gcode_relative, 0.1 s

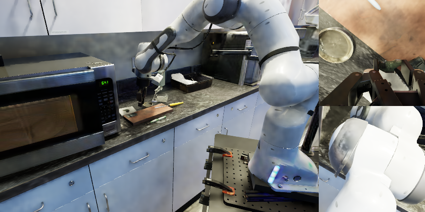R 624 -316 64, 12 3 -99, -11 99 1, 40. Camera 232 610 496, 26 -87 -41, -96 -28 -1

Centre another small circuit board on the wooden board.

G91 G1 X-7.5 Y0.2 Z-2.0 A0.1 B0.1 C2.7 S0.4
